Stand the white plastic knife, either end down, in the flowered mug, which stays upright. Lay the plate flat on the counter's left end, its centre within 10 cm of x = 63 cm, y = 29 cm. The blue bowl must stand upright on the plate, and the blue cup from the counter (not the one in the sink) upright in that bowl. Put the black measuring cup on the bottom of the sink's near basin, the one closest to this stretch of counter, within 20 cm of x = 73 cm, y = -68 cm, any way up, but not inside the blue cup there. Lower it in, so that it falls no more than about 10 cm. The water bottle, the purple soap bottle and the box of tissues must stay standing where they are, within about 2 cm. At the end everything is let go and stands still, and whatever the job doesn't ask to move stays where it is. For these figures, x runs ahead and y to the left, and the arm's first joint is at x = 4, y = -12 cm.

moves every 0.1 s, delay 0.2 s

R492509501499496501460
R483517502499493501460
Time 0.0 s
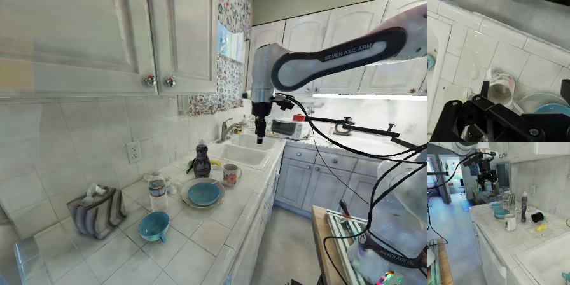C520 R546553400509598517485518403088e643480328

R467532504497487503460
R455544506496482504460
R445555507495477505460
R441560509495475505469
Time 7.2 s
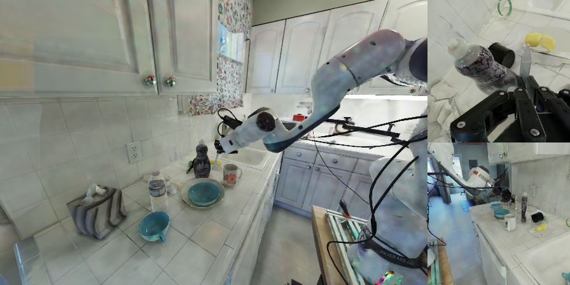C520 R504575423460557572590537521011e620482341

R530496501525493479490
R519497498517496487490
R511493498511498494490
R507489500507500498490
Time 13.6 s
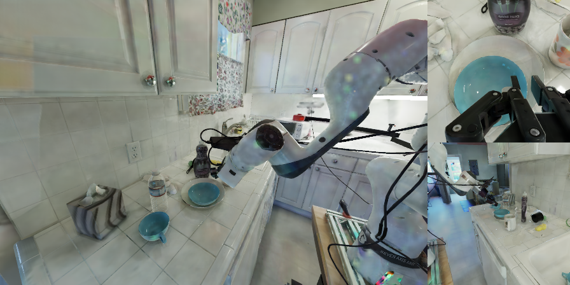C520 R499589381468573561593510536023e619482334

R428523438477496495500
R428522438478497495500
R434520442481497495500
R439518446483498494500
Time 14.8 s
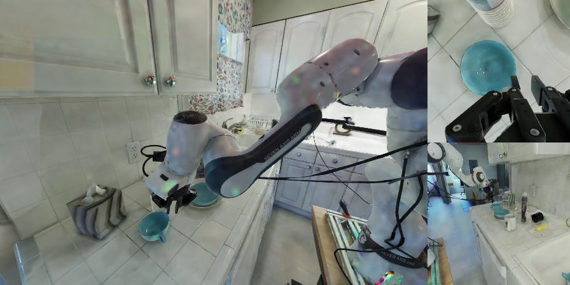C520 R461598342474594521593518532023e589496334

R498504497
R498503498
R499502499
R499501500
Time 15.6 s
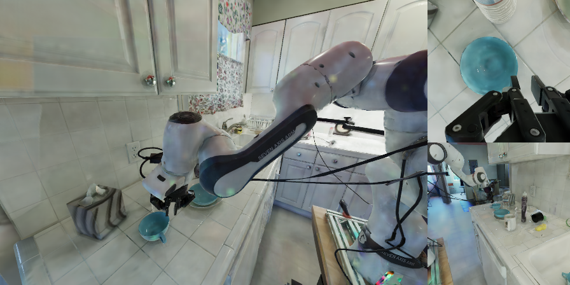C520 R460599341476595519593517533023e587497334

R499508502500500500505
R496517503500500500505
R494525505
R491528505
R488525505
R488519504501500503500
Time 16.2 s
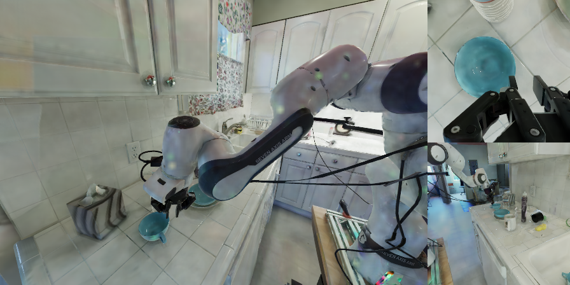C520 R460604342478596519593515533028e585498334

R488514504501500504500
R489511505502500504500
R490510505502500504500
R490509506502500503500
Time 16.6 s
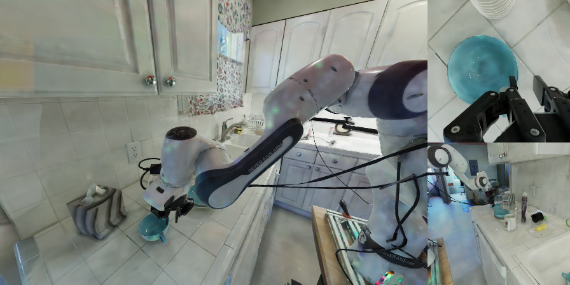C520 R459610342479596518593514533028e582501335

R490509506502500503500
R490509507502500503500
R491508506502500504500
R491506505502500504500
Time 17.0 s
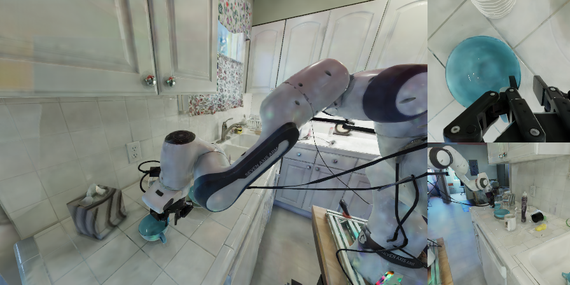C520 R458613343479596517593514533028e581503335

R492503505503500504500
R493501505503500504500
R494500504503500504500
R494500504503500503500
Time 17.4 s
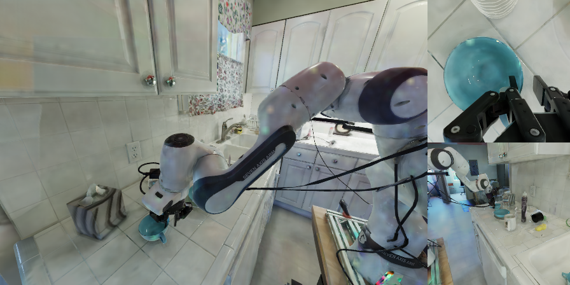C520 R457614343479596517593515533028e580504336

R494500504502500503500
R496501503502501503500
R497501501
hold
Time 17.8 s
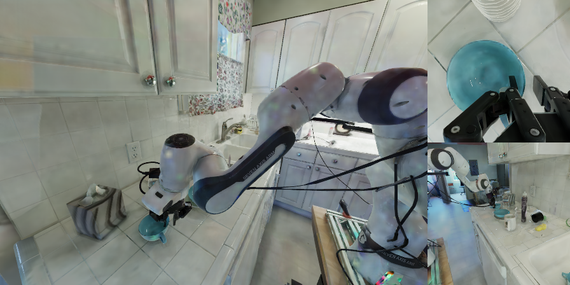C520 R456614344477596518593516533028e579504336

R501500498
R502499499
R502499500
R502499501
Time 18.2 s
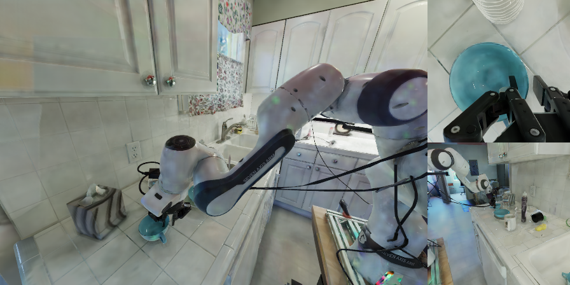C520 R455615344476595519593517533028e579504335

R502499501
R502499500
R502499500
R502499500
R502499499500499500472
R502499499500499500472
R502499499500499500476
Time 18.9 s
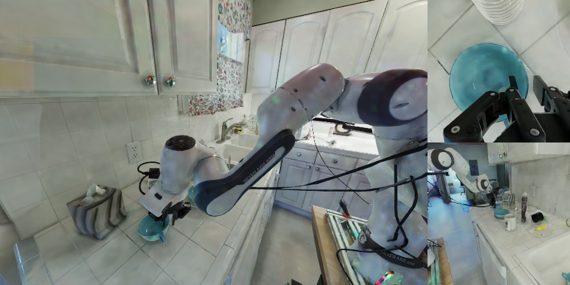C520 R455615344476595519593517533026e579504335

R502498500500500499485
R504487494500500500494
R506477489
R520464495500502500500
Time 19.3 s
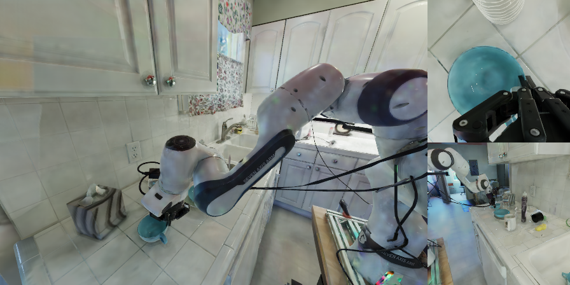C520 R455614344476595519593517533004e579504335

R535455503500504500500
R554454519500507500496
R567457533500510500496
R574465547500512499496
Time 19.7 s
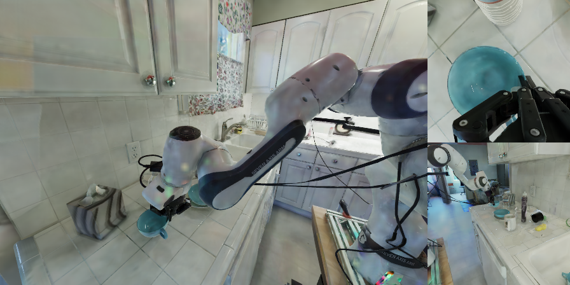C520 R458606343473594520593520532004e585499334

R575472554499514498496
R569483559497516498496
R562492561496517497496
R552499560496516497496
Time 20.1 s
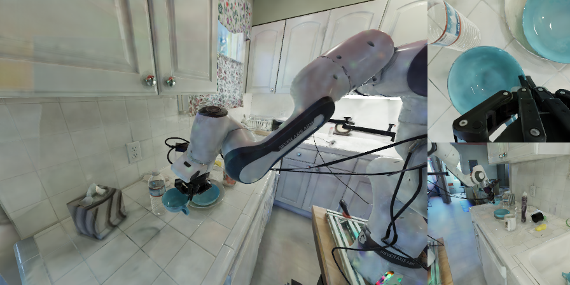C520 R476595358475594524596519522004e600489336

R543503556497515497496
R531504544498512498496
R522503534498509499496
R512500518498506500496
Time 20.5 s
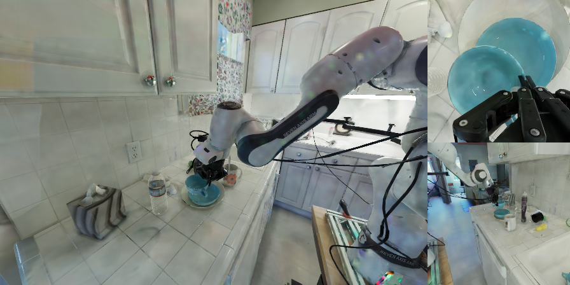C520 R491595378482595527598517506004e609485338

R505498507498504500496
R500497500
R498497498
R498497498
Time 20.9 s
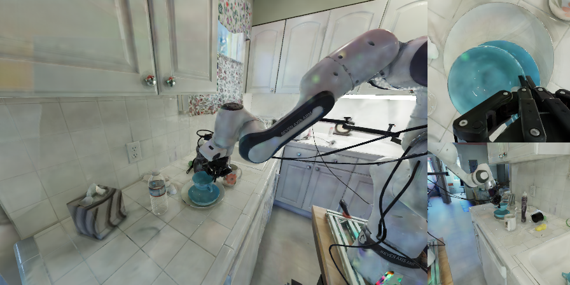C520 R496596385484595528599516501004e610485339

R498497498
R498497498
R499497499
R499498499
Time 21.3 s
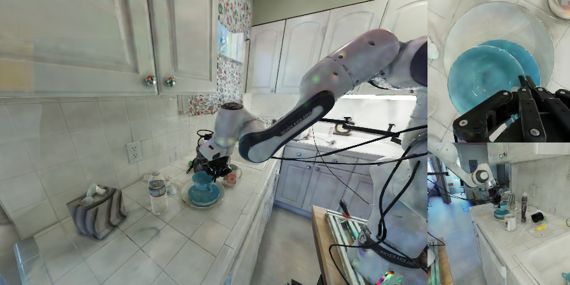C520 R496596385484595527599517500004e610485339

hold
hold
hold
hold
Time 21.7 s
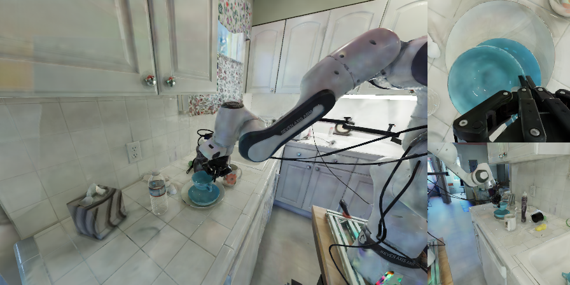C520 R496595384484595526598517499004e610485339

hold
hold
hold
hold
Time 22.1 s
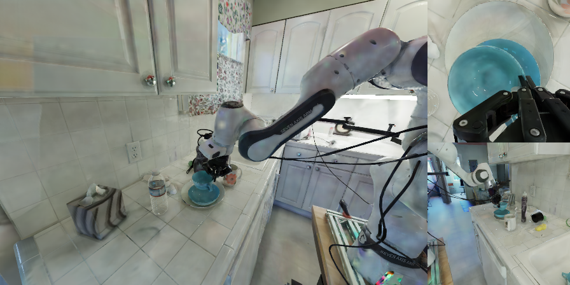C520 R496595384484595526599517499004e610485339

hold
R499512500
R499521500
R499526500
R498528500
R496526500
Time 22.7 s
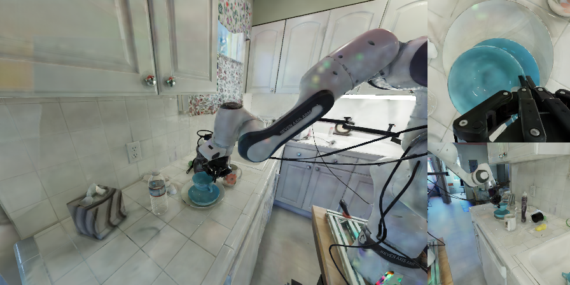C520 R496597384485596526599515499004e609485339

R496522501501499503496
R497518501502500503496
R498516501502500503496
R498514501502500503496
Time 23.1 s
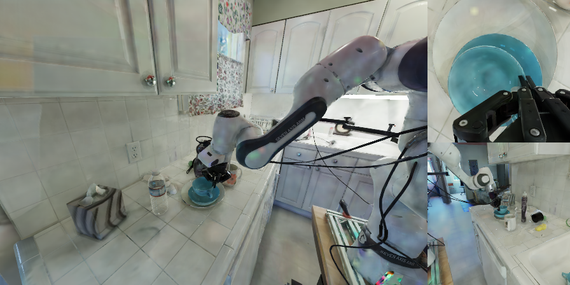C520 R496603384487596525599514499004e606487340

R498514501502500503496
R498514501502500503496
R499512502502500503496
R499509502501500503496
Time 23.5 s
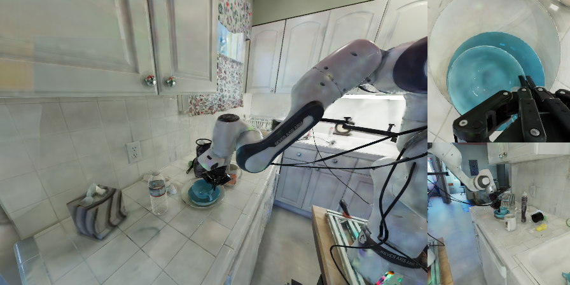C520 R496606384487596525599514499004e604487341

R499506502501500503496
R499505502502500503496
R499505501502500503496
R499505500502500503496
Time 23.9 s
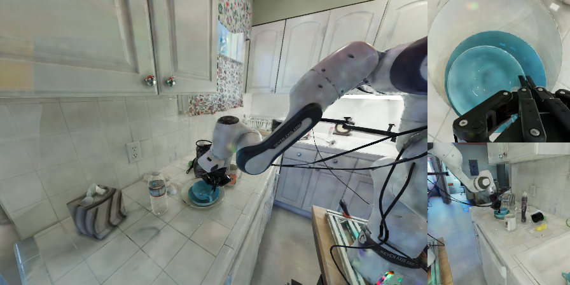C520 R496608384487596525599514499004e604488341

R500505500
R500503501
R500501501
R500500501
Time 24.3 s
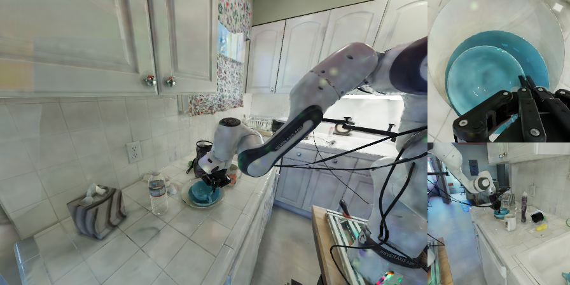C520 R495609384484595526599516500004e603488341

hold
hold
hold
hold
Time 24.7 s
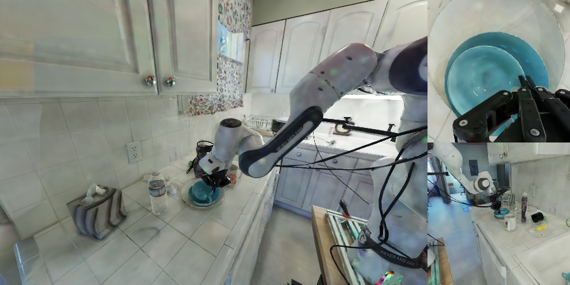C520 R495609384484595527599517499004e603488341

R500499499500500500514
R500499499500500500515
R500499499500500500513
hold
R503486497
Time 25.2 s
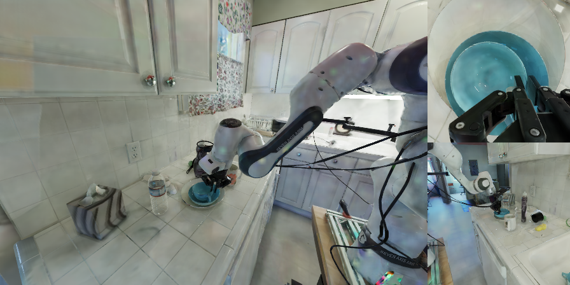C520 R495609384484595527599517499016e604488341

R505473493499501500500
R510464491495513506500
R516460490491525512500
R522470491486536516500
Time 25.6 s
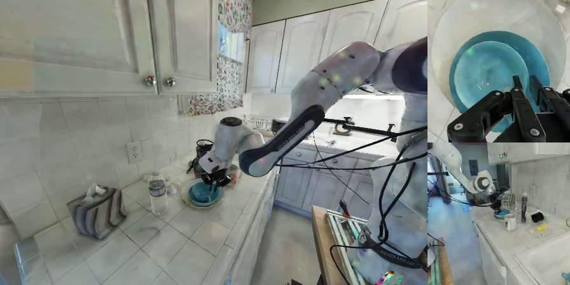C520 R495606384482595527598519498018e605487340

R525481493483542518500
R523491497480545519500
R521498499477545519500
R518500501475545518500
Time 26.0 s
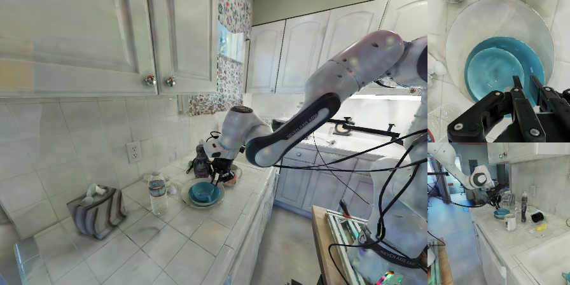C520 R497598382475594522587532462018e613484338

R517501503473545518500
R516500503472545517500
R515500503472544517500
R515501504471543516500
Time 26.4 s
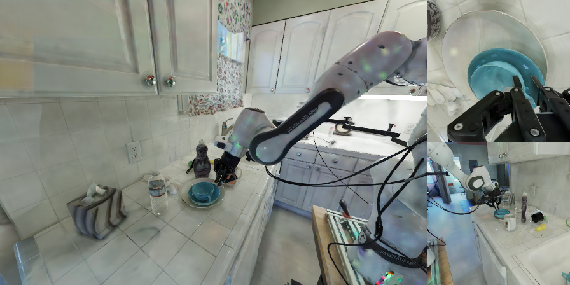C520 R501599383465593511552529420018e618483338

R515502503471543516500
R514503503470541515500
R513504503470539515500
R512505504469538514500
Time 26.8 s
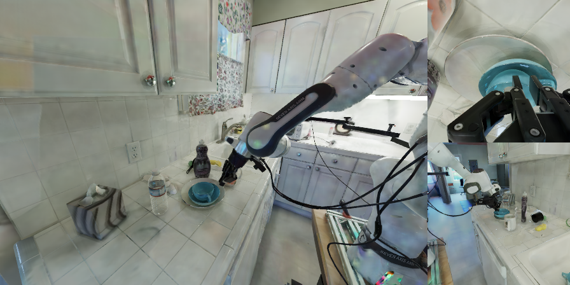C520 R505600385453588502504505400018e619482338

R511506506469538514500
R510508506467537514500
R508510505466535514500
R507512506464534515500
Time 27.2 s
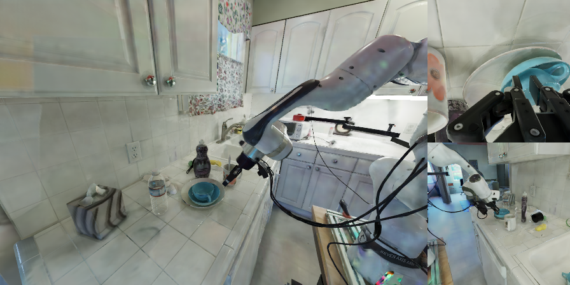C520 R509603388441581499462471412018e619482338

R507513509464534515500
R507514512463534515500
R506514514463534515500
R503512512468529513500
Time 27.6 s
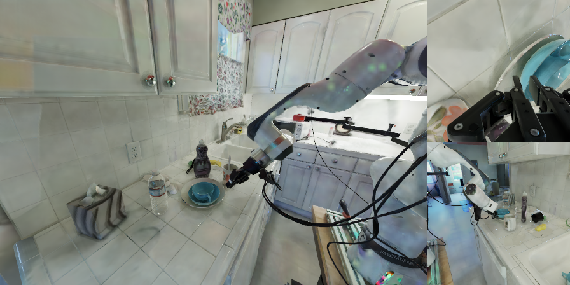C520 R514608390430571496440438449018e619483340

R501510510473524511500
R498504506482515508500
R495500503490508506500
R493496502495504505500
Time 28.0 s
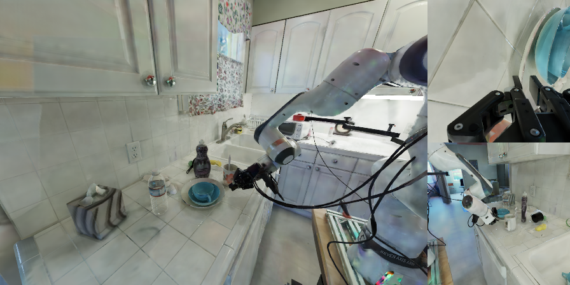C520 R517613393422563497437423490018e617483343

R493495501498502505500
R493495501498501504500
R493495501499500504500
R495496502499500503500
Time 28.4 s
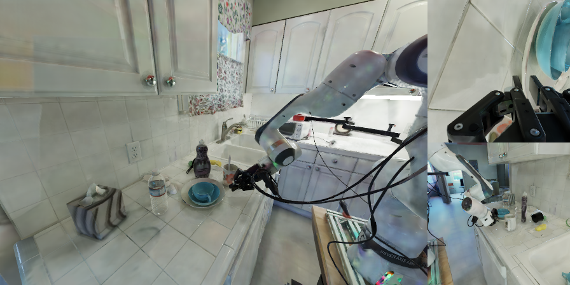C520 R517613393421562497438421497018e616484344

R496498502
R497499501
R498500500
R498501500
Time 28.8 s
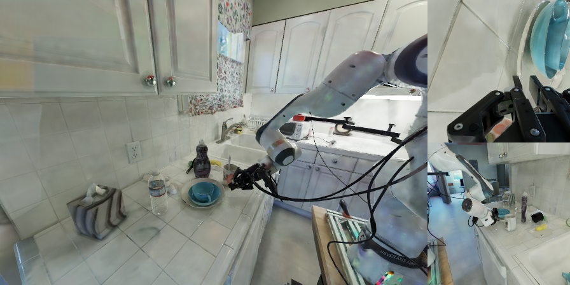C520 R516612394419559497441419499018e616484344

hold
hold
hold
hold
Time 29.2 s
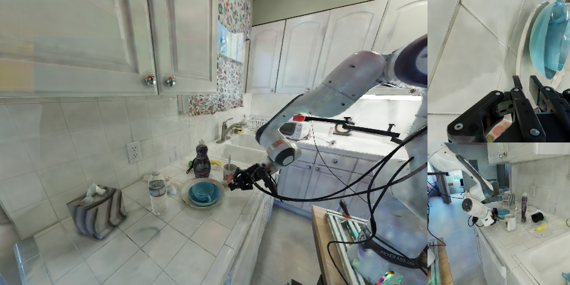C520 R516612393419559497441419499018e616484344

hold
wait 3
R492506500
R486510499
R482513499
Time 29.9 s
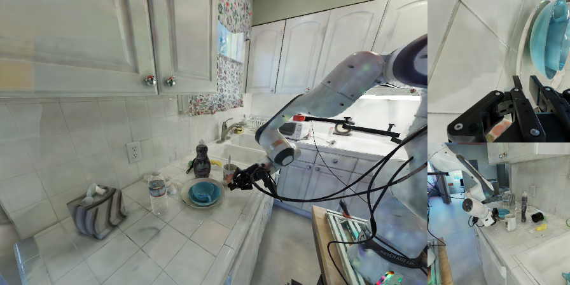C520 R515612394419559497441419498018e615484344

R481515498
R483514499
R485512499
R487510499
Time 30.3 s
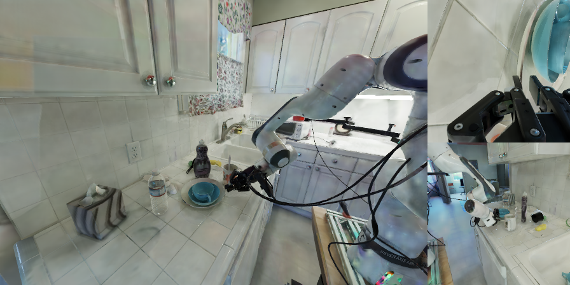C520 R511615394419559497441419498018e611486345

R488508498
R489506498
R489506497
R491505497
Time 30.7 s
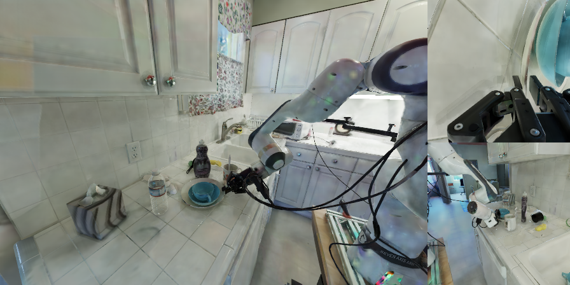C520 R508618394419559497441419498018e607487347

R493504497
R495502497
R497501497
R498500496
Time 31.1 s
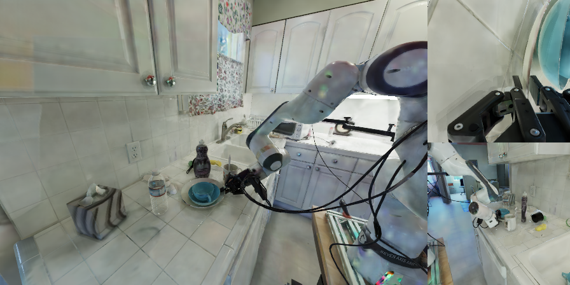C520 R506619394419559497441419498018e605488347

R498499496
R498499497
hold
hold
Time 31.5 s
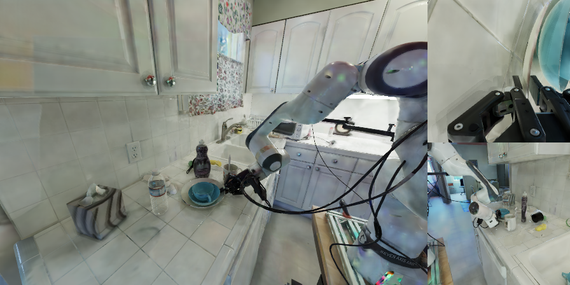C520 R506620393419559497441419498018e604489347

R502500502
R502500502
hold
hold
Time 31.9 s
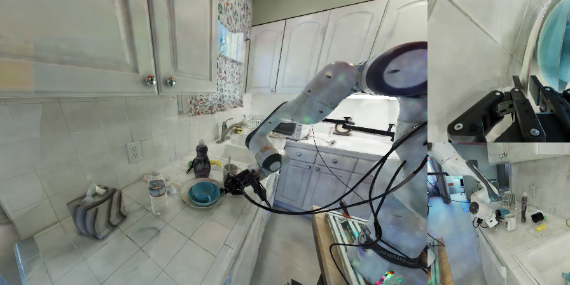C520 R505619393419559497441419498018e604489347

hold
hold
R500500499500500500482
R501499499500500500482
R501499499500500500485
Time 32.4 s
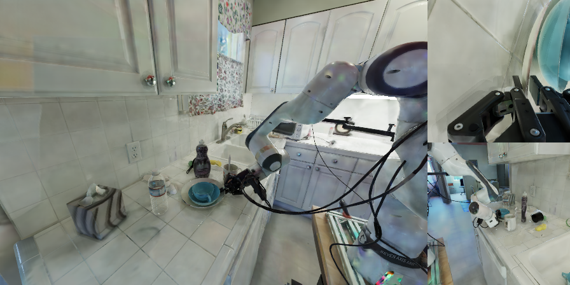C520 R505619393419559497441419498017e604489347

R501499500500500500495
R501488498500500500495
R501476496500500500495
R504468479500497500495
R507461462500494500496
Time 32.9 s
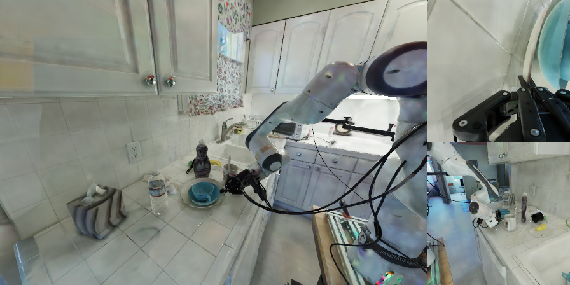C520 R505619393419559497441419498005e605488347

R509463441499490500496
R509465426499487501496
R502466419499486502496
R496467419499486502496
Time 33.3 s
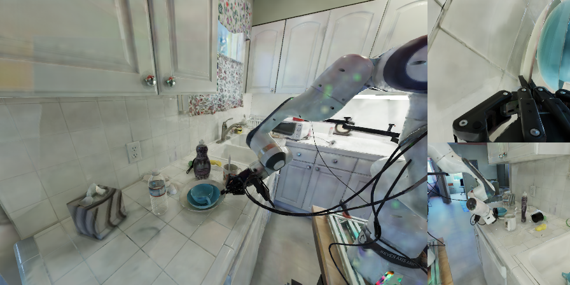C520 R506615384421561492440421494004e609486343

R485469423499486503496
R476471427499486503496
R468475431500487503496
R461478435500487502496
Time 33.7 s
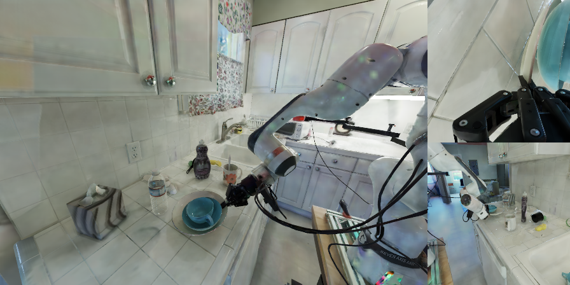C520 R504612359423561480441421485004e615483338

R453482440500487502496
R446487443499487502496
R442496447500487501496
R439503450500488500496
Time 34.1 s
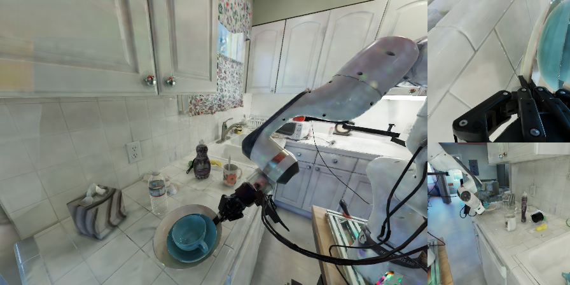C520 R496609338426560468445420476004e612484334

R448515462500491500496
R456525473500493500496
R470526487500497500496
R478522497
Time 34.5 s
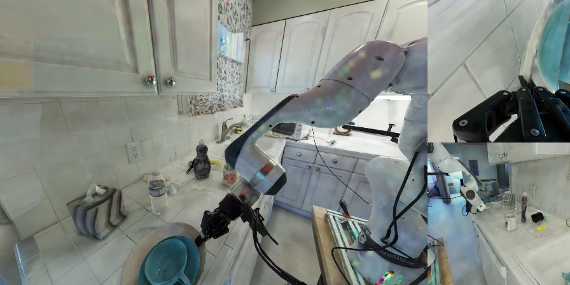C520 R484612322431560459449420470004e601488333

R482508500
R487501501
R491499501
R493499501
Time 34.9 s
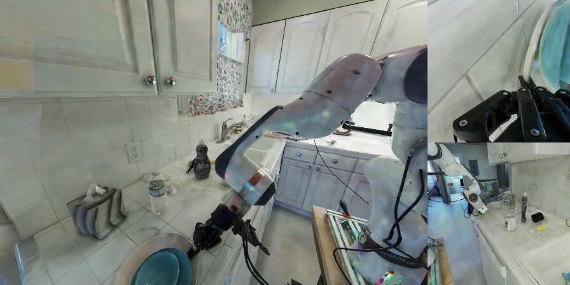C520 R479619320432560458449420468004e593493333

R494499501
R494499501
R496499501
R497499501
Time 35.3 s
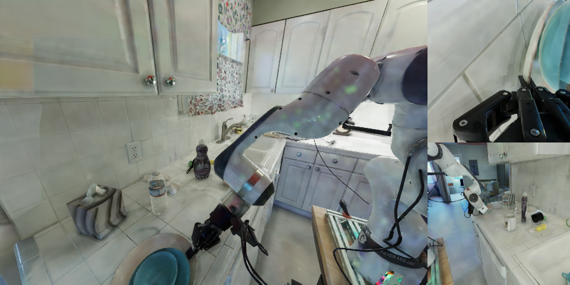C520 R478619320432560458449420468004e592493333

hold
hold
hold
hold
